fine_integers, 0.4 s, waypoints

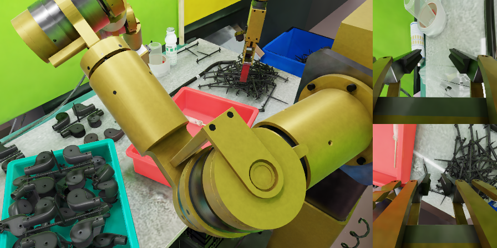R 332 -136 119, 1 10 -100, 52 -85 -8, 24. L 651 47 85, 47 -40 -79, -86 -1 -51, 64. Camera -78 635 670, 48 -56 -67, -76 -65 1
33233,-13622,11868,-29355,-8174,-498,2437,65135,4661,8457,-19331,21542,-9909,6402

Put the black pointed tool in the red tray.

28770,-10283,3906,-29585,-10362,60,2436,65134,4662,8455,-19327,21545,-9904,6470
